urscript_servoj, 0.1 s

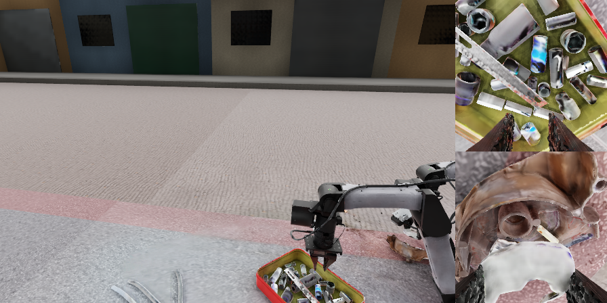R joints 47 103 83 -71 0 -25, 221 12 403, -1 0 -100, 95 -31 -1, 55. L joints 44 115 106 -82 0 85, 271 496 436, -1 0 -100, -67 -75 1, 27. Camera -142 1089 1063, 80 -49 -35, -53 -85 0
servoj([0.8220, 1.8019, 1.4562, -1.2331, -0.0035, -0.4364]) # right
rq_move(107) # right
servoj([0.7635, 2.0048, 1.8583, -1.4291, -0.0031, 1.4894]) # left
rq_move(182) # left

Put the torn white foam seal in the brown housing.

servoj([0.8274, 1.8308, 1.3585, -1.0996, -0.0008, -0.4326]) # right
rq_move(216) # right
rq_move(183) # left
